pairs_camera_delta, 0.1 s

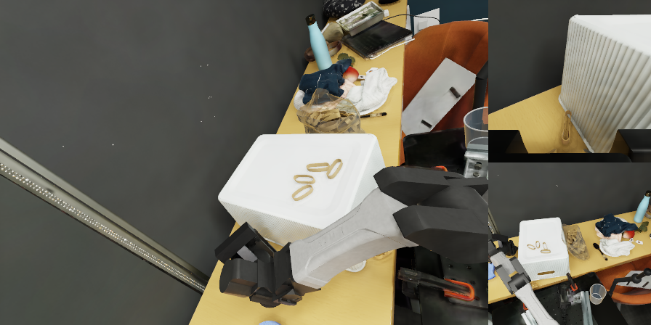R 41 233 635, -21 -22 95, 74 -67 1, 31. Camera 582, -48 -66 -58

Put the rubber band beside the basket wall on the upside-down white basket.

position x=-4 y=+1 z=+15 rotation rx=+0.3 ry=-0.5 rz=+0.3 grip=-1
